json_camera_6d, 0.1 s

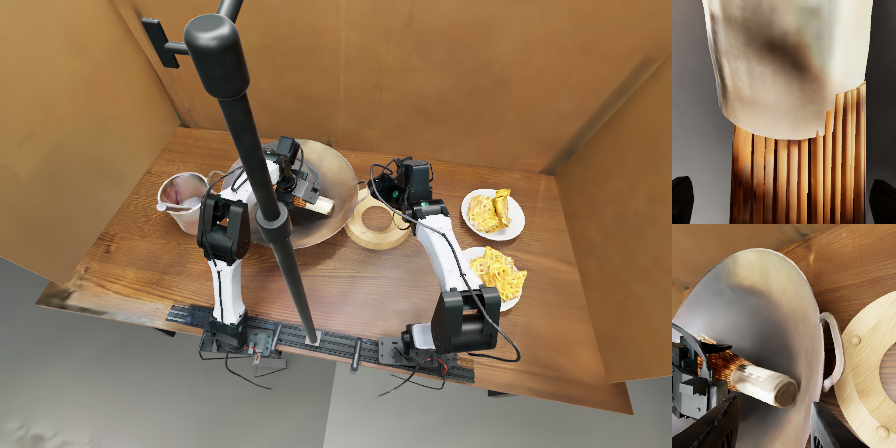R 111 -105 901, -45 -31 84, 77 34 54, 34. L -137 -98 1063, 11 22 97, -31 93 -18, 79. Camera 984, 0 -51 -86
{"right": {"position": [0.111, -0.105, 0.901], "rotation": [0.456, -0.886, -0.086, 0.769, 0.344, 0.538], "gripper": 0.034}, "left": {"position": [-0.137, -0.098, 1.063], "rotation": [0.943, 0.286, -0.168, -0.314, 0.933, -0.176], "gripper": 0.079}}

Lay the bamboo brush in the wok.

{"right": {"position": [0.111, -0.105, 0.901], "rotation": [0.457, -0.885, -0.086, 0.769, 0.345, 0.539], "gripper": 0.034}, "left": {"position": [-0.138, -0.102, 1.049], "rotation": [0.943, 0.286, -0.168, -0.314, 0.933, -0.176], "gripper": 0.080}}
